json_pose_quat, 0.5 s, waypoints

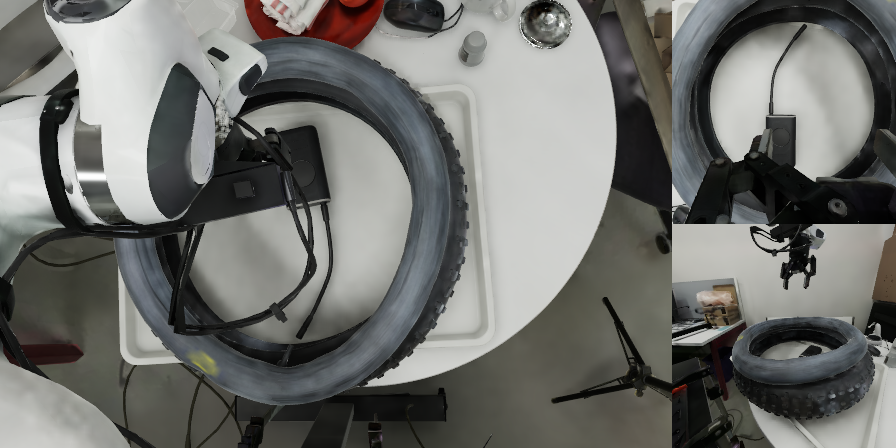R 563 39 360, -26 -5 -96, -21 98 1, 83. Camera 459 -137 1045, 9 9 -99, 1 -100 -9
{"arm": {"position": [0.563, 0.039, 0.360], "rotation": [0.132, 0.104, -0.986, 0.010], "gripper": 0.083}}

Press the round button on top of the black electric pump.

{"arm": {"position": [0.548, 0.037, 0.370], "rotation": [0.148, 0.104, -0.983, 0.013]}}
